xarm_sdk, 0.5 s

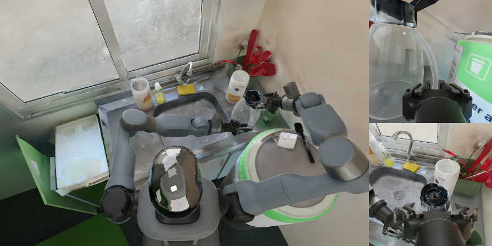R 512 -398 208, 56 41 -72, 59 -81 0, 103. L 425 -394 64, 8 -97 -25, -98 -12 16, 20. Camera -103 -16 1119, 47 -1 -88, -2 -100 1
right.set_servo_cartesian([512.1, -397.7, 208.4, -179.7, -44.0, 36.0])
right.set_gripper_position(849)
left.set_servo_cartesian([425.4, -394.3, 64.1, 147.9, -72.9, -52.2])
left.set_gripper_position(164)

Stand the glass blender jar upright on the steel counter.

right.set_servo_cartesian([521.2, -399.4, 201.1, -180.2, -57.8, 51.8])
right.set_gripper_position(850)
left.set_servo_cartesian([425.5, -394.4, 64.1, 147.9, -72.9, -52.3])
left.set_gripper_position(0)
